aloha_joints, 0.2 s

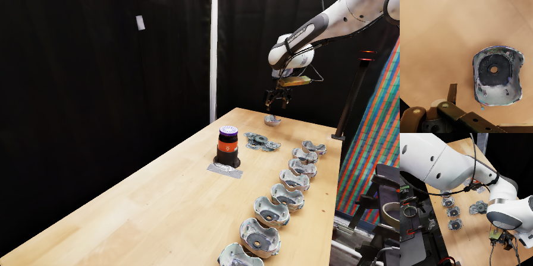R joints -14 47 -17 -81 14 126 0, 645 -335 90, -2 -2 -100, 57 82 -3, 88. Camera 338 646 442, 57 -68 -46, -77 -64 0
[-0.249, 0.823, -0.294, -1.411, 0.242, 2.203, 0.005, 1.00]

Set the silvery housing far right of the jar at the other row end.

[-0.271, 0.847, -0.276, -1.373, 0.263, 2.195, -0.019, 1.00]
